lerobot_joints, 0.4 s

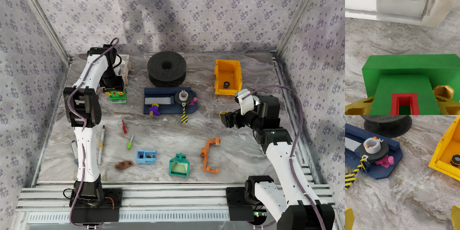R joints 1 52 36 -19 -25 -16, 293 -229 188, 74 42 -53, 49 -87 -1, 80. L joints -6 136 125 -79 1 -6, 460 269 72, -1 -1 -100, 3 -100 1, 34. Camera -161 -6 947, 49 1 -87, -1 -100 -1
{"right_j1.pos": 1.3, "right_j2.pos": 52.0, "right_j3.pos": 36.2, "right_j4.pos": -19.1, "right_j5.pos": -24.6, "right_j6.pos": -15.7, "right_grip.pos": 86, "left_j1.pos": -5.6, "left_j2.pos": 136.3, "left_j3.pos": 125.2, "left_j4.pos": -79.0, "left_j5.pos": 1.1, "left_j6.pos": -5.5, "left_grip.pos": 36}

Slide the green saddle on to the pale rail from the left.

{"right_j1.pos": 1.3, "right_j2.pos": 52.0, "right_j3.pos": 36.2, "right_j4.pos": -19.1, "right_j5.pos": -24.6, "right_j6.pos": -15.7, "right_grip.pos": 86, "left_j1.pos": -11.5, "left_j2.pos": 131.8, "left_j3.pos": 114.7, "left_j4.pos": -72.7, "left_j5.pos": 0.8, "left_j6.pos": -10.2, "left_grip.pos": 23}
